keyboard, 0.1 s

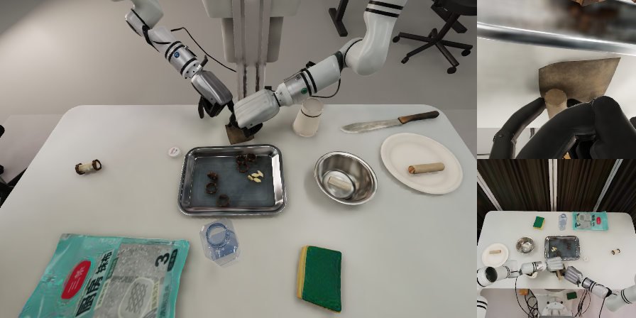R -89 451 431, -1 99 12, 92 5 -38, 83, tips -42 75 135, -52 144 140, -39 71 78, -49 76 61, -64 78 50. L 5 451 396, -21 86 46, -97 -10 -24, 20, tips 19 96 118, 42 116 141, 33 73 79, 47 77 69, 61 81 58. Camera 469, -4 84 54, 100 4 0

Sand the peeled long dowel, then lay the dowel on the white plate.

R> f2 s1 z6 L> f2 x20
